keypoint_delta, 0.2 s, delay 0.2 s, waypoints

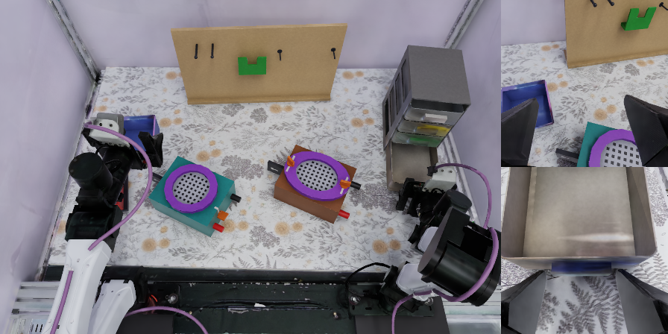R 435 934 448, 13 42 90, 99 0 -15, 70. L -259 687 481, 18 5 98, 98 -6 -18, 88. Camera 972, -1 87 50, 100 2 0

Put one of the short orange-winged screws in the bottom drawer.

R499500495493499501502500501 L500500500
